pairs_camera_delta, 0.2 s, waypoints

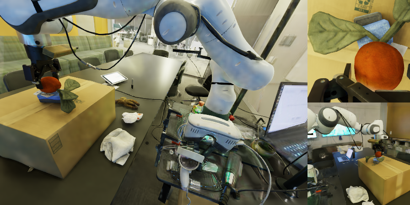R -472 -80 535, -18 84 52, -4 52 -85, 85. Camera 625, 15 -84 -52

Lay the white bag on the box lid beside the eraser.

position x=-1 y=+0 z=-1 rotation rx=-0.1 ry=+0.5 rz=+0.1
